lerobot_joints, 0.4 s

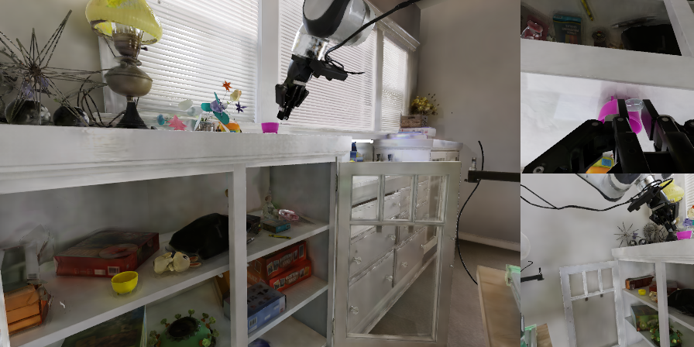R joints -36 -11 26 -126 5 147 -6, 614 -97 54, 49 -12 -86, 10 99 -7, 20. Camera 193 559 -35, 61 -78 -11, -79 -61 -1
{"j1.pos": -35.9, "j2.pos": -10.8, "j3.pos": 26.5, "j4.pos": -126.2, "j5.pos": 5.0, "j6.pos": 147.3, "j7.pos": -6.4, "grip.pos": 23}

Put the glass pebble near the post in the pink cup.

{"j1.pos": -36.4, "j2.pos": -3.1, "j3.pos": 26.7, "j4.pos": -115.8, "j5.pos": 2.4, "j6.pos": 145.9, "j7.pos": -1.5, "grip.pos": 0}
